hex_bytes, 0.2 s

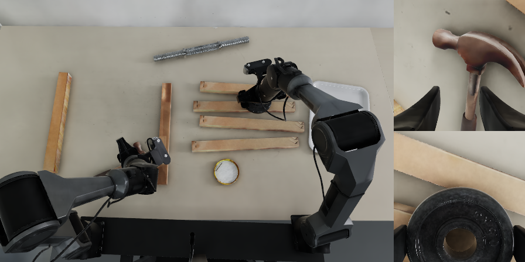R 198 808 406, -6 98 17, 96 1 26, 95. L -197 795 197, -38 85 38, 42 52 -75, 38. Camera 851, 0 94 34, 100 0 0

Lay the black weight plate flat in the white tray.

78893977A7D28268BA4BF8347BE7A17DE8747527A1
